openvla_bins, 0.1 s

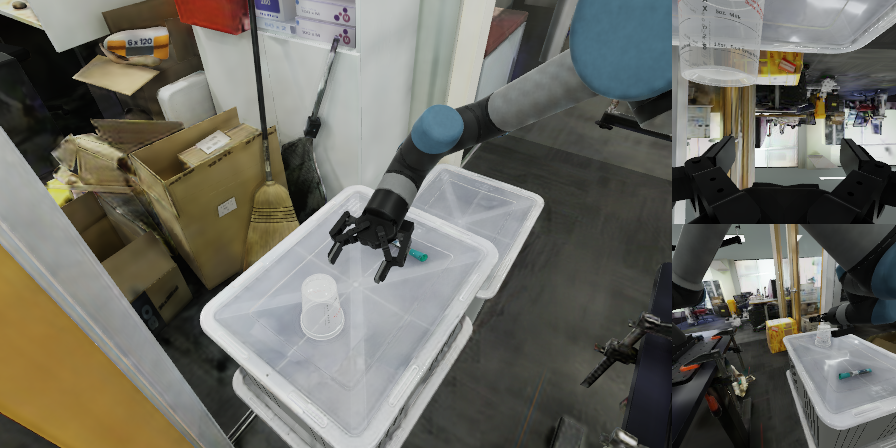R 32 79 689, -47 80 -38, 86 32 -40, 85. Camera 713, -5 -71 -70

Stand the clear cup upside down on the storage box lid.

137 130 120 134 130 125 255
